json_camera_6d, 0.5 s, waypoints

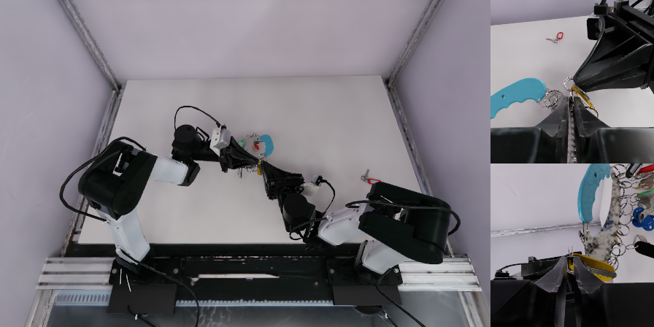R 63 10 784, -17 -83 53, -3 55 84, 2. L 23 -11 792, 99 6 -12, -11 89 -45, 2. Camera 853, -3 -49 -87
{"right": {"position": [0.063, 0.010, 0.784], "rotation": [0.985, -0.130, 0.117, -0.027, 0.547, 0.837], "gripper": 0.002}, "left": {"position": [0.023, -0.011, 0.792], "rotation": [-0.079, -0.455, -0.887, -0.109, 0.888, -0.446], "gripper": 0.002}}

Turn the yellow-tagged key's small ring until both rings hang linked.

{"right": {"position": [0.060, 0.008, 0.787], "rotation": [0.994, -0.069, 0.083, -0.030, 0.559, 0.829], "gripper": 0.000}, "left": {"position": [0.024, -0.007, 0.792], "rotation": [-0.076, -0.445, -0.892, -0.058, 0.895, -0.442], "gripper": 0.000}}
